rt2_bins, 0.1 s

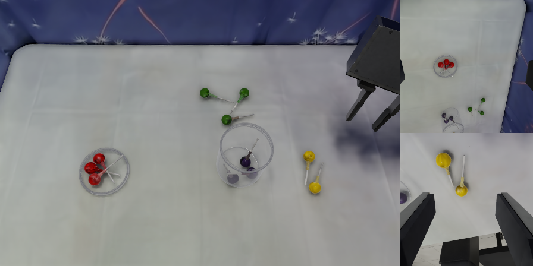R 527 -284 150, -30 19 -93, -43 -90 -4, 40. L 456 384 415, 28 -2 -96, 96 0 28, 80. Camera 279 29 601, 45 -4 -89, -3 -100 3

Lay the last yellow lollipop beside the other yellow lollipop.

0 129 127 129 128 128 128 129 128 128 128 128 128 128 0
